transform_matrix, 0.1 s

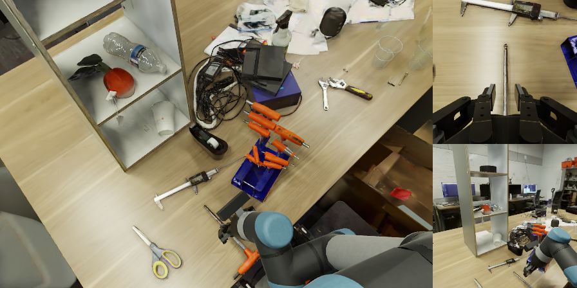R 378 63 84, 42 9 -90, 4 -100 -7, 28. Camera 214 228 1048, 36 -28 -89, -64 -76 -2
matrix: 0.908 0.044 0.417 0.378 0.009 -0.996 0.086 0.063 0.419 -0.075 -0.905 0.084; gripper: 0.028

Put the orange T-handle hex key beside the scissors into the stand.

matrix: 0.908 0.042 0.418 0.388 0.007 -0.996 0.085 0.063 0.420 -0.074 -0.904 0.044
